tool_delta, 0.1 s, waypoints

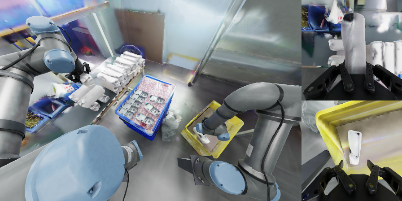R 570 981 192, 8 98 -16, 90 0 43, 81. L -459 394 423, -25 96 14, 46 -1 89, 56. Camera 1364, -3 85 53, 100 3 0

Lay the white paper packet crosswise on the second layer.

R503500505500501501505 L499500505501500501461
